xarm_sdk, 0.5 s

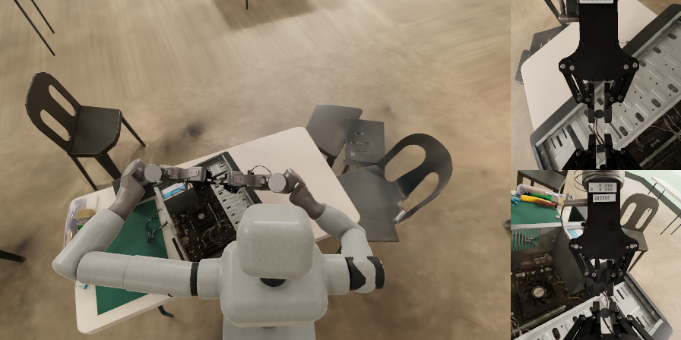R 394 166 249, 29 86 -42, 91 -12 39, 11. L 401 201 244, 19 -73 -66, -92 11 -39, 10. Camera -161 30 1217, 53 0 -85, -3 -100 -2
right.set_servo_cartesian([394.3, 166.0, 249.1, 137.3, -54.9, 119.5])
right.set_gripper_position(137)
left.set_servo_cartesian([401.0, 200.5, 243.6, -149.5, -40.4, -117.5])
left.set_gripper_position(118)

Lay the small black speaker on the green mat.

right.set_servo_cartesian([394.0, 166.9, 250.0, 137.4, -54.9, 119.5])
right.set_gripper_position(342)
left.set_servo_cartesian([400.8, 201.1, 243.2, -149.4, -40.1, -117.6])
left.set_gripper_position(0)
